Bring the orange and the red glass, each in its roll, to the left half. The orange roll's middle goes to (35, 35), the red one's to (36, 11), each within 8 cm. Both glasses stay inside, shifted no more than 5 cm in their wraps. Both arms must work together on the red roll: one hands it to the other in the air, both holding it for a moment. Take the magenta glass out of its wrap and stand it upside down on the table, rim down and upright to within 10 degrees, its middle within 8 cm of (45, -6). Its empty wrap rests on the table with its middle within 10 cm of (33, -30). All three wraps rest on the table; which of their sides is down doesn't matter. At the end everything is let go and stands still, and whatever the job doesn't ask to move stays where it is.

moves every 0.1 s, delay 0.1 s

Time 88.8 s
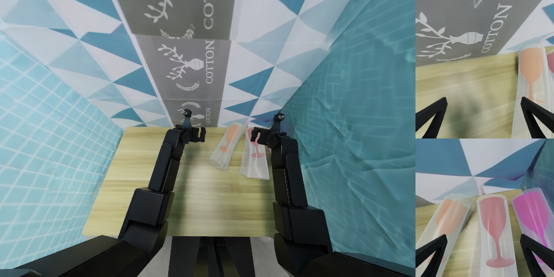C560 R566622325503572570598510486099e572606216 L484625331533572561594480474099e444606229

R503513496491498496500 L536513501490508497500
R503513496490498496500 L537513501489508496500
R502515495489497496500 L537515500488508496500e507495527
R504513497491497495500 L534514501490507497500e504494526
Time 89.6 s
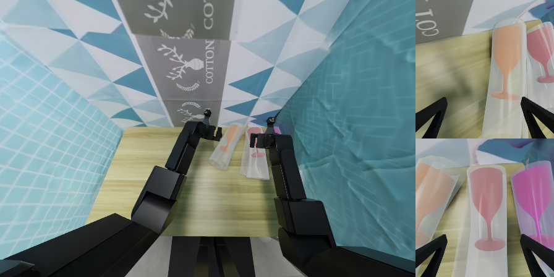C560 R568633319507589546600497491099e576605220 L510635331549582529585462463099e451603246

R502506500496498497500 L518508499494504498500e498493519
R502506499495499497500 L514509500495505501500
R502507499495499498500 L511510501494503501500
R503506500496499498500 L512508500495503500500
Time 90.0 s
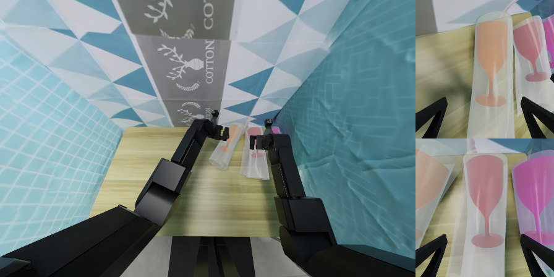C560 R568635318509591541600494492099e577605221 L516636331552582521582458462099e452602252

R503505500497499498500 L511506499496503499500e497494514
R502504500497499498500 L513504498496503499500e497493515
R502503500497499498500 L509505500498503501500
R502503501498499498500 L504507502497501500500
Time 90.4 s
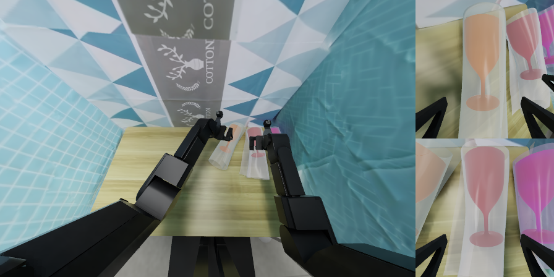C560 R569637317510592537599492493099e577605222 L522637329555582514579454460099e453600256

R503503501498499498500 L505507500496501500500
R502503501 L506503501e497494511
R502501501 L504501501e495495509
R502500502 L500502501
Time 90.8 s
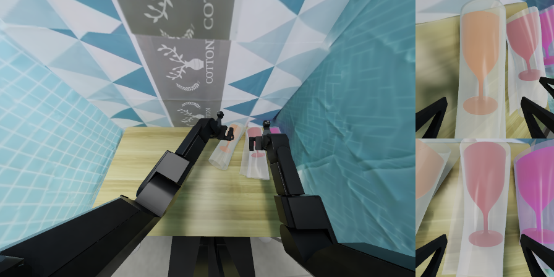C560 R569638317510593535599491494099e578605223 L524639329556582511578451461099e452599258

R502500502 L495504502
R502500502 L497503502
R502500502 L498502501
R501500501 L499501501
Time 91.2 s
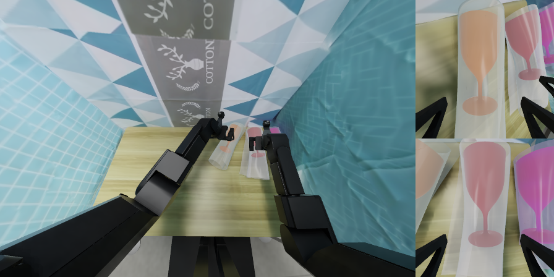C560 R569638317511593535599491494099e578605223 L524639329556582511578452461099e452598259

R500500501
hold
hold
hold
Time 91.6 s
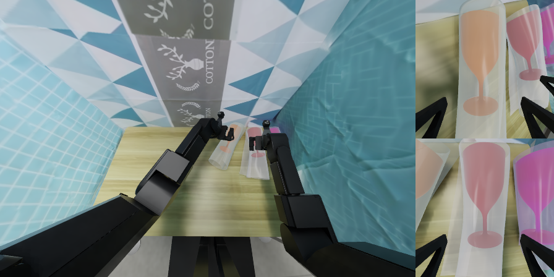C560 R569638317511593535599490495099e578605223 L524639330556582511579452461099e452598260

hold
R502514502499499500500 L505513500
R503529505 L511527499
R504534502 L513531494
R502532503497500501500 L517529494497501501500
R502530507 L523523498
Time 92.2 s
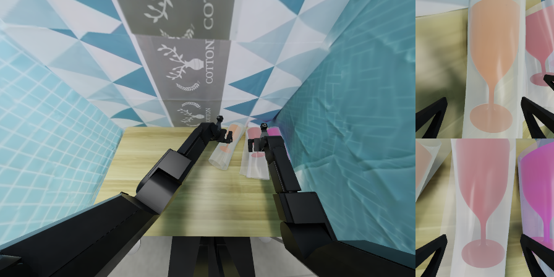C560 R571647319512593535599489496099e578604225 L524649331555583512580453462099e453597261

R501525507 L518522498e511490517
R500521503 L510522495497501501500e506492514
R498512500499500501495 L505513496499502502495
R497504499499500501495 L501505498499501501495
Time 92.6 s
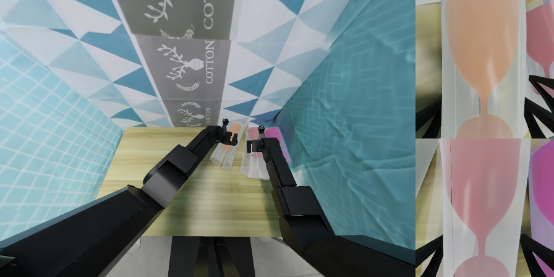C560 R572656322512593534599489496098e578604228 L532655331556582511579452461098e457595266

R496500500500500501492 L502502497500500500492
R496500500500500501492 L502503496499500500492
R496500500500500501492 L503502496499501500492
R496500500500500501492 L502502496499501500492
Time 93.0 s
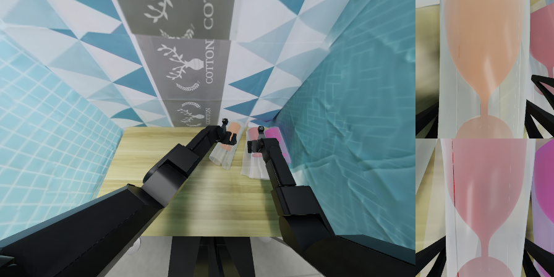C560 R572656322512593534599489496087e578604228 L531655332556582512579452461092e457594267

R498500500500500501492 L500504496499500501492
R498500500500500501492 L500503496499500501492
R499500499500500501492 L500503496499500500495
R500500499500500500495 L500503497499500500495
